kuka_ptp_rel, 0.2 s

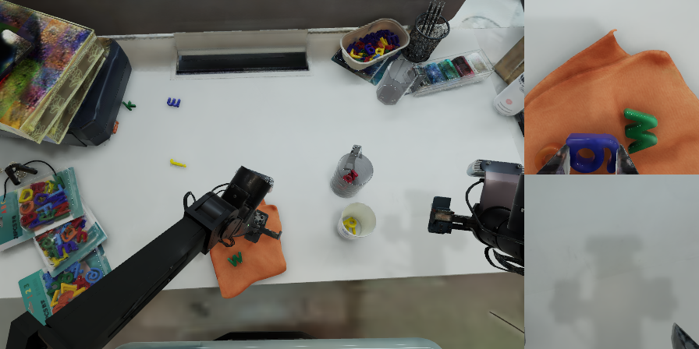R joints -11 70 64 -53 -1 -1, 298 -360 168, 49 -9 -87, -19 -98 0, 88. L joints -38 112 85 -46 -4 -11, 335 34 52, 24 -14 -96, -47 -88 2, 29. Camera 158 11 755, 37 -3 -93, -6 -100 0

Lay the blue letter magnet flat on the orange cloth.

R: GRIP(87.3)
L: PTP_REL {A1 -3.44, A2 -2.19, A3 -3.16, A4 0.67, A5 -0.42, A6 -1.76}
L: GRIP(24.7)
